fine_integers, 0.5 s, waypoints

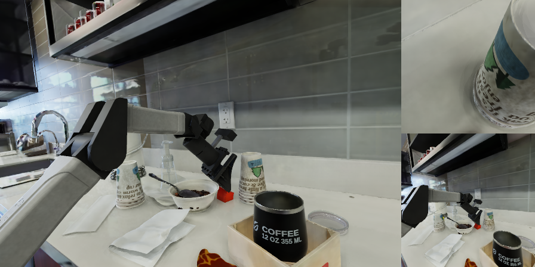R 590 80 41, 64 -27 -72, -41 -91 -2, 56. Camera 118 -324 272, 69 72 -9, 72 -69 -7
58952,7979,4054,27245,-5866,11136,5605

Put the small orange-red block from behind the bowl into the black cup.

59087,7119,3291,27259,-5785,10826,5586
